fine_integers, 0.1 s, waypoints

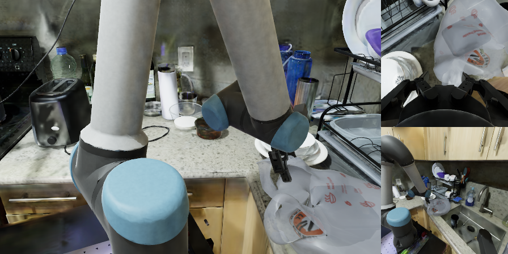R 270 -363 75, -14 -40 -90, -84 53 -11, 85. Camera -326 -21 511, 89 -11 -44, -13 -99 0
27049,-36259,7521,13182,-24573,4246,8498

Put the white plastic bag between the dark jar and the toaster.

27047,-36401,7404,13214,-24579,4263,4500
